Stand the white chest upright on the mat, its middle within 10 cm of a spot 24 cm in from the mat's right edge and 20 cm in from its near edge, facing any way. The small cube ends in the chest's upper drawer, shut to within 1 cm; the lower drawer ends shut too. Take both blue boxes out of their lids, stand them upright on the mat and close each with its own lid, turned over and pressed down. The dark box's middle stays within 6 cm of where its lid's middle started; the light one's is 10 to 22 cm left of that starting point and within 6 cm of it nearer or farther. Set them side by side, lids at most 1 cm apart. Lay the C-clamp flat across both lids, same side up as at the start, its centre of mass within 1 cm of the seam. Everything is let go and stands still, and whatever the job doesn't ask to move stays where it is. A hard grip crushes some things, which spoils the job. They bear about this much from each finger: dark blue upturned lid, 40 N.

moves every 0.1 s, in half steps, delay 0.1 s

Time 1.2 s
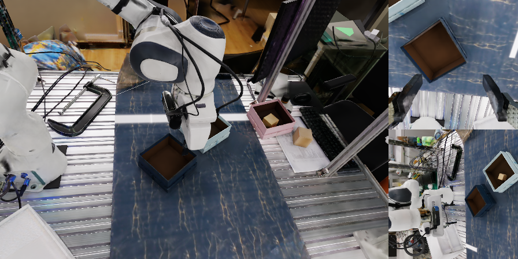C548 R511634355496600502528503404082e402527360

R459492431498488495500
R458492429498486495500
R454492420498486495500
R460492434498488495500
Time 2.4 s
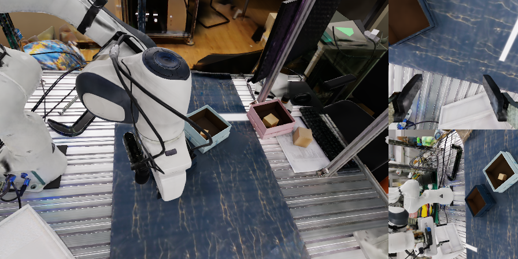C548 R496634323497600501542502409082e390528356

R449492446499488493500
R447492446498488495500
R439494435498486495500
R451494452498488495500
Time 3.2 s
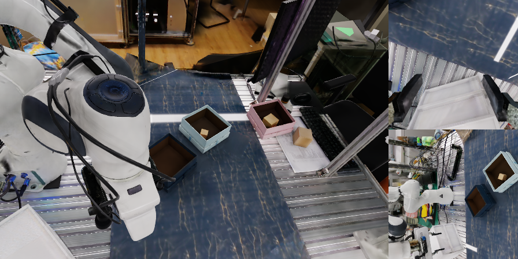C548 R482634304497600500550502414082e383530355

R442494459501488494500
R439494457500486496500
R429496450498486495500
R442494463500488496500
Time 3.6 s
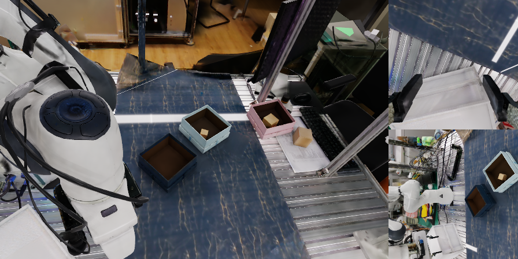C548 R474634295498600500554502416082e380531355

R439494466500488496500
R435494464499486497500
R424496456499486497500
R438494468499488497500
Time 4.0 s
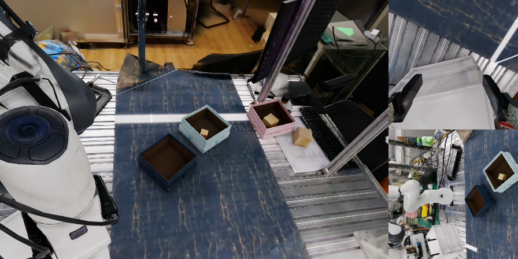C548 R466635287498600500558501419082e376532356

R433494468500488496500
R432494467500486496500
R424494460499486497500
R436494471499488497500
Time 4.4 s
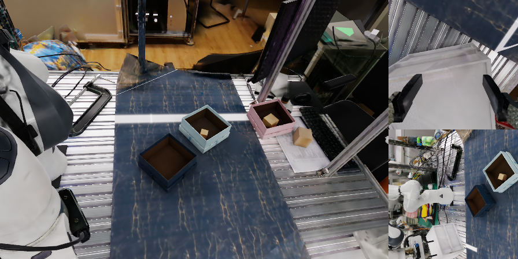C548 R457635280498600500562501422082e373533356

R435492469499488497500
R435492464499486497500
R426492457499486497500
R440490464499488497500
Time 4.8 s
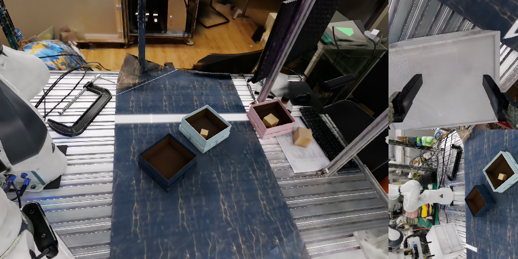C548 R447636273498600500566501425082e371534357

R438488459499488497500
R437488456499488497500
R427488449499486497500
R441488458499488497500
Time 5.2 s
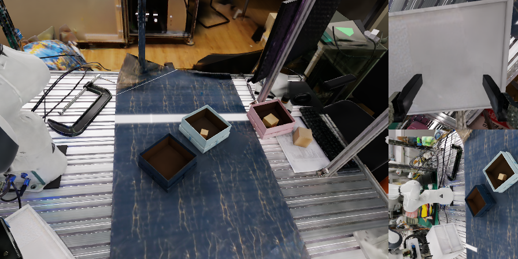C548 R438637267499600500569501428082e369534357

R439488457500488500500
R442490459500488500500
R444490460499488502500
R448492462499490502500
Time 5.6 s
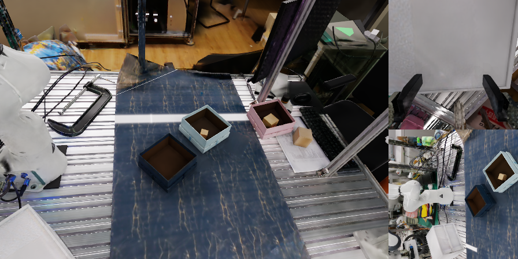C548 R429637260501600500572500431082e367535357

R457492466499490502500
R472492476500492504500
R477494479500494504500
R479494480500494504500
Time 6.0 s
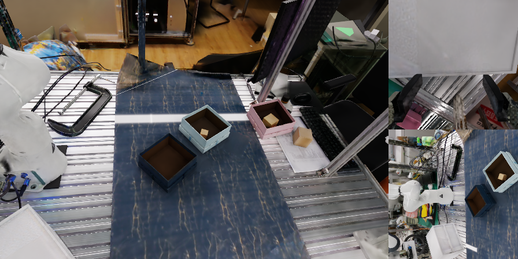C548 R423636256502600500574499433082e366536356

R479496480500494504500
R479496480500494504500
R479496480500494504500
R481496481500492504500
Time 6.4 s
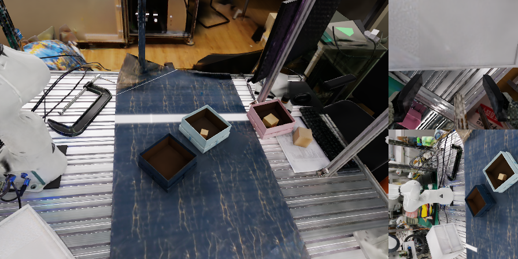C548 R420636255502600500575499433082e366536356

R481496481500492504500
R486494484500494504500
R491494486500496504500
R494494490500496504500
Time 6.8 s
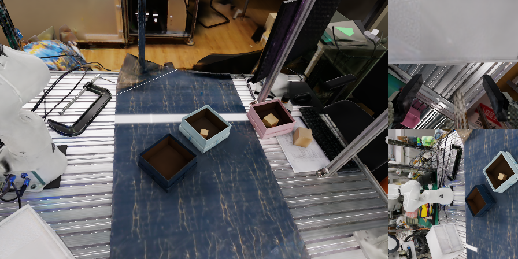C548 R418637253502600500575499434082e366536355

R496494491500496504500
R495496493500496504500
R495496493500496504500
R497496494
R498496495
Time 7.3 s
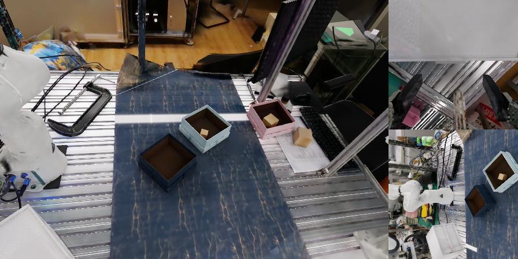C548 R418636252501600500576499435082e366536355

hold
hold
hold
hold
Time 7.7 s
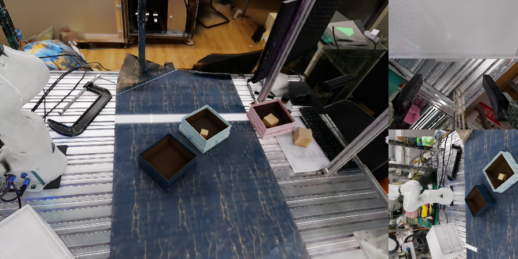C548 R418636252500600500577500436082e367535354

hold
R499516502
R501532503
R503562504
R506586505
R508576506
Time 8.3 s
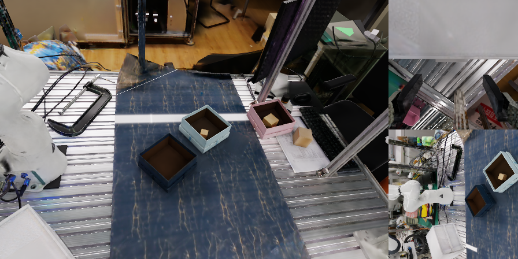C548 R417640252500600501577501436082e368535353

R509578509
R512576511
R516578513
R516576517
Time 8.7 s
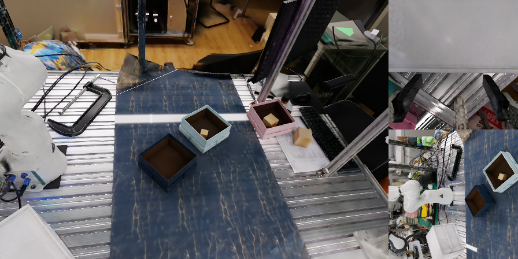C548 R418651252499600501577501436082e373534348

R513556514
R513544514
R514538512
R512528511500504496500
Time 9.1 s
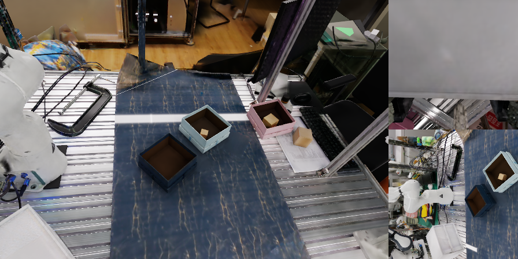C548 R418658253497600500577502437082e378533345

R511522510501504494500
R511514510501504494500
R511510510499504493500
R512510508499504493500
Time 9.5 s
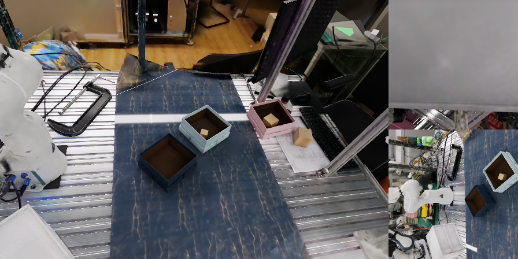C548 R419660254497600500577503437082e380532343

R511510510499504493500
R506510510500502496460
R503506508501502498460
R500504504501500498460
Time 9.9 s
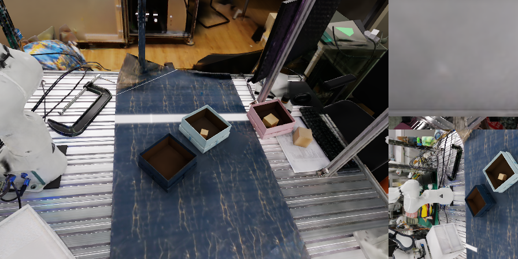C548 R420661254499600500577501436063e380532343

R501502503501500498460
R501502503501500498460
R501502503501500498460
R501498503
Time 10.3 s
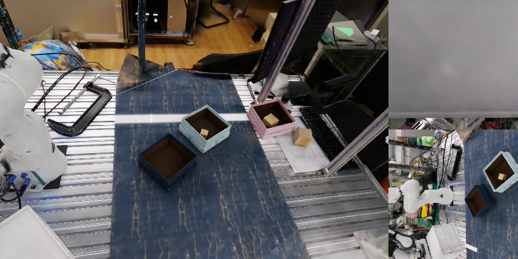C548 R420661254499600500577501436060e381532344

R501492503
R500478504505500496490
R500466504505500494490
R503460504506500492490
R504456500506500492490
R508460497505500491490
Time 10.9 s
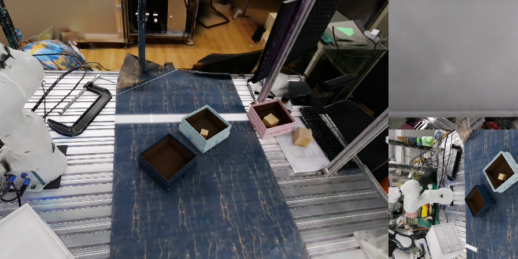C548 R419660255499600501576502435060e380532345

R510462494505500491490
R511464492503500490490
R512464490503500490490
R514464491502500492490
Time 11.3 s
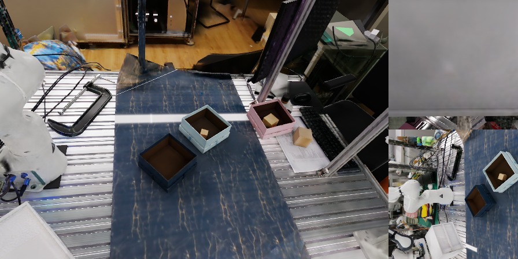C548 R418660256499600503576503435060e380532345

R514464491500500491490
R514468491500500491490
R512476495500500491490
R507486499502500492490
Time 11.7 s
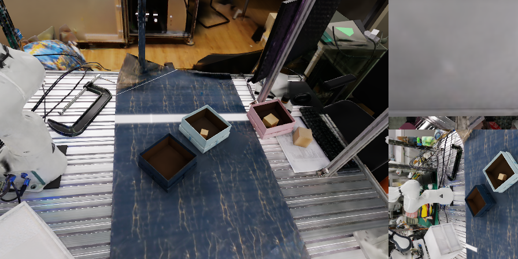C548 R419657255500600503576502435060e378533346

R505496503
R503502504
R501504503
R497506501
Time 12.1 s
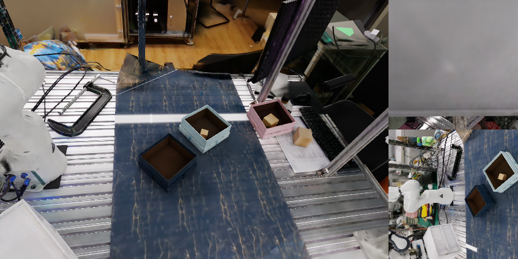C548 R420654255504600504576499435060e374534346

R497508501
R497508501
R511506506498508504490
R523504512498516504490
R550502521498534504490
R570498530498548504490
R585498535499556502490
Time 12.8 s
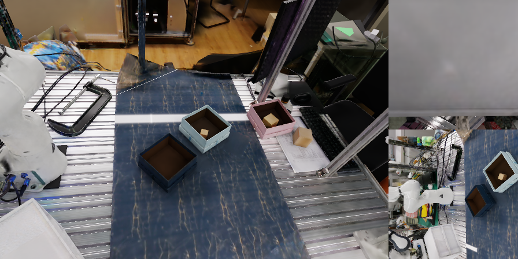C548 R424654257504600504571500430060e374534347

R589502537498558504490
R558506523498542504490
R556510522496538503490
R559512521496538503490
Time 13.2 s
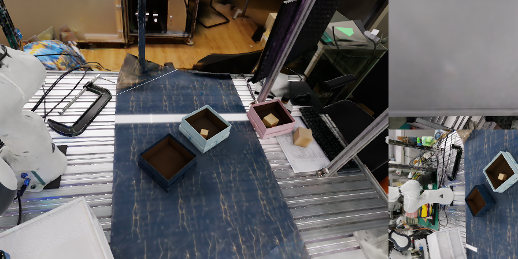C548 R437653262505600504553501415060e378532348

R554512517496534503490
R566510521496532503490
R575512521496530503490
R572512517497528501490
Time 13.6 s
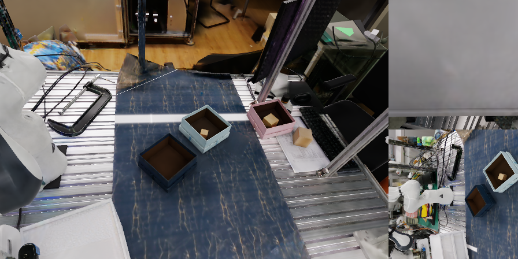C548 R446653266504600503540501408060e382531348

R583514518497526501490
R587514518496526503490
R580512515496524503490
R585510510496524503490
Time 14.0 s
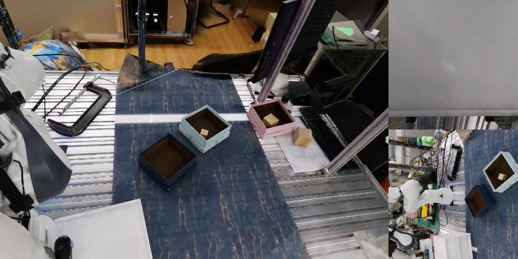C548 R457653271505600503530501405060e388530347

R588508508496526503490
R582508502496524503490
R589508503494524503490
R591510502494524503490
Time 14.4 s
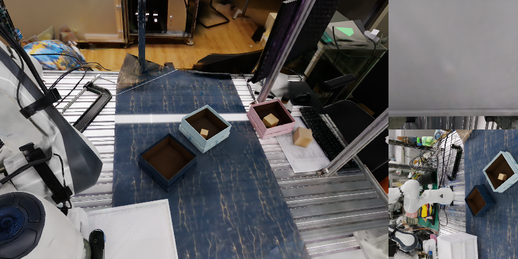C548 R469654275505600504521503402060e397529347

R585512501494522503490
R589514503494522503490
R591514502494522503490
R584514499494522503490
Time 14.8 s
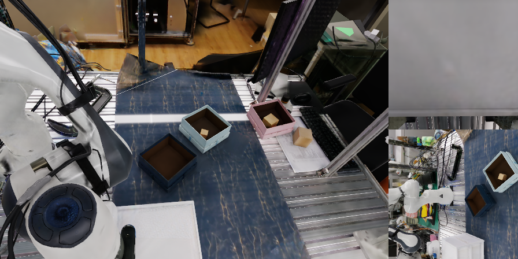C548 R481654279505600504513503401060e406529347

R585518497494522503490
R585524497493522505490
R566532494492518507490
R550540490493514510490
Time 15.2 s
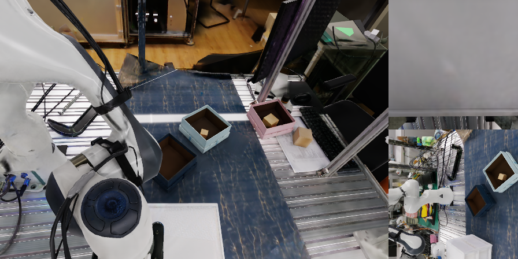C548 R493655282505600503505503400060e417530349

R530540486493512510490
R515536481494510508490
R508526480495508506490
R506516480496508503490
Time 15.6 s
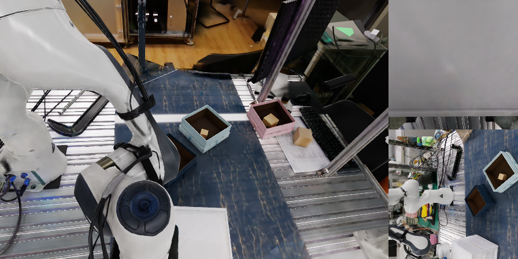C548 R498660282501600502503502400060e425532350

R492514485496508503490
R482514486496506503490
R464514488496506503490
R446514488496506503490
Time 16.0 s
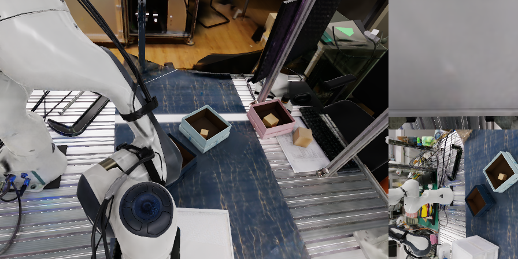C548 R498660282501600502502502400060e426532350

R430512488496506503490
R416512492496506503490
R411512499497506501490
R415510503498506499490
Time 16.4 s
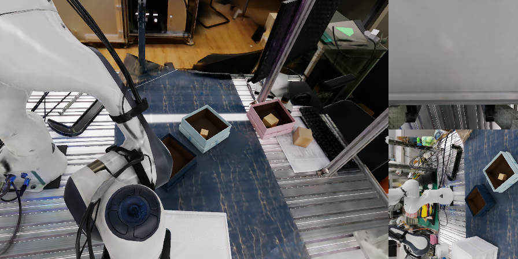C548 R492660280500600501502501400060e423531349

R431510507498508499490
R442510508498508499490
R452510506498506499490
R457512505
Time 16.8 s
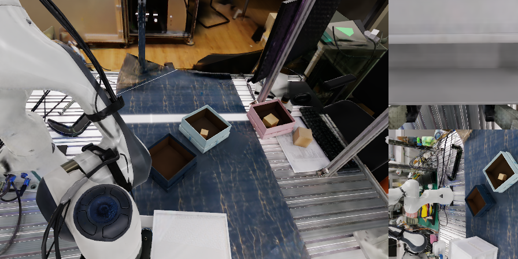C548 R484660280500600501501501400060e415530348

R460512504
R463510506
R463510506
R462510507
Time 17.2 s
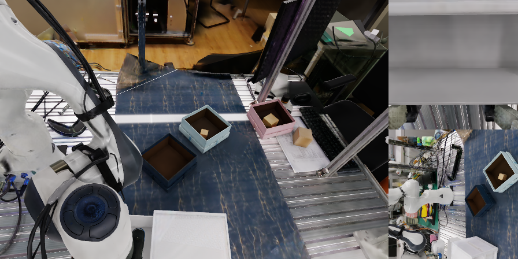C548 R481660280500600501502501400060e412529347

R463510506
R469510507
R476512508
R480512508497506501523
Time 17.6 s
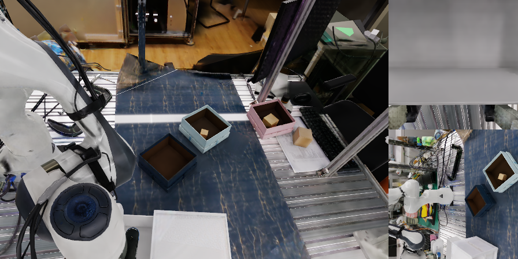C548 R478659280500600501502501400060e409529347

R483512507497504501523
R484512505497504501519
R481514506
R481516506
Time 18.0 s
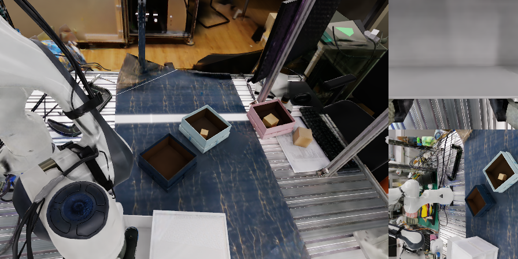C548 R478659280501600501501501400081e408529347

R486516506
R492510503
R496504498
hold
